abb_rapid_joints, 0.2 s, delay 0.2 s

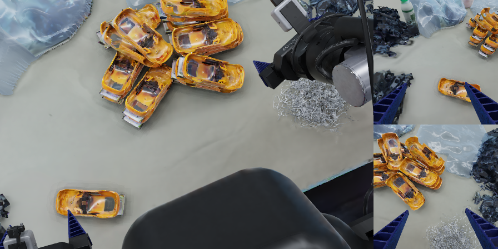R joints 1 -25 -14 -125 -40 83 -103, 363 -293 171, 56 22 -80, 33 -94 -3, 103. L joints 49 19 -12 -140 10 27 93, 241 225 154, 80 -12 -59, -16 -99 -2, 103. Camera 127 -7 1180, 16 -7 -98, -41 -91 0
T_ROB_R: MoveAbsJ [1.0,-25.2,-13.5,-125.0,-39.9,83.5,-103.1], vmax, fine, tool0;
T_ROB_R: g_MoveTo 103.4;
T_ROB_L: MoveAbsJ [49.2,18.9,-11.5,-139.7,9.9,27.1,92.6], vmax, fine, tool0;
T_ROB_L: g_MoveTo 103.4;

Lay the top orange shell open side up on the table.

T_ROB_R: MoveAbsJ [-11.3,-36.0,6.2,-118.7,-46.9,77.7,-104.0], vmax, fine, tool0;
